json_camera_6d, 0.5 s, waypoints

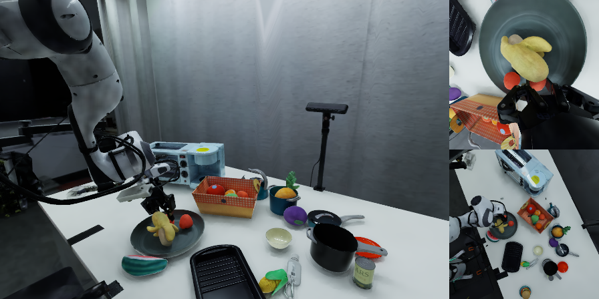R -218 261 827, 34 91 25, -90 23 38, 46. Camera 499, -5 -96 -27
{"arm": {"position": [-0.218, 0.261, 0.827], "rotation": [-0.286, 0.352, -0.891, -0.896, 0.232, 0.380], "gripper": 0.046}}

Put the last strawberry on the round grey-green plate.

{"arm": {"position": [-0.226, 0.205, 0.816], "rotation": [-0.296, 0.354, -0.887, -0.894, 0.223, 0.388], "gripper": 0.060}}
